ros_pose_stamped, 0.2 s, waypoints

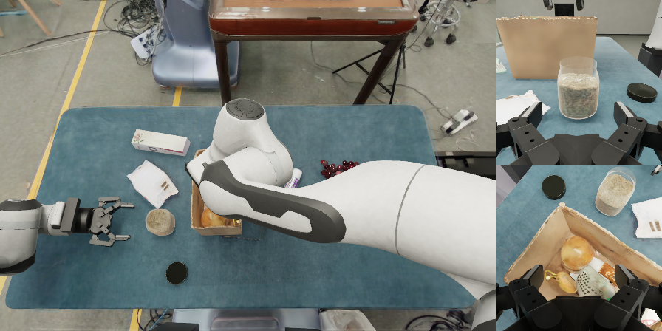R 445 78 185, -22 26 -94, 77 64 -1, 85. L 392 345 70, 7 -96 -26, -100 -7 1, 85. Camera 236 -25 889, 40 2 -92, 4 -100 0
right_pose: {position: {x: 0.4454, y: 0.0779, z: 0.1848}, orientation: {x: -0.417, y: -0.892, z: -0.070, w: 0.158}}
right_gripper: {position: 0.0850}
left_pose: {position: {x: 0.3916, y: 0.3453, z: 0.0702}, orientation: {x: 0.583, y: -0.539, z: 0.442, w: 0.417}}
left_gripper: {position: 0.0850}

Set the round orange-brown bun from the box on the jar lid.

right_pose: {position: {x: 0.4434, y: 0.0795, z: 0.1758}, orientation: {x: -0.417, y: -0.892, z: -0.071, w: 0.160}}
left_pose: {position: {x: 0.3917, y: 0.3454, z: 0.0701}, orientation: {x: 0.583, y: -0.539, z: 0.442, w: 0.417}}
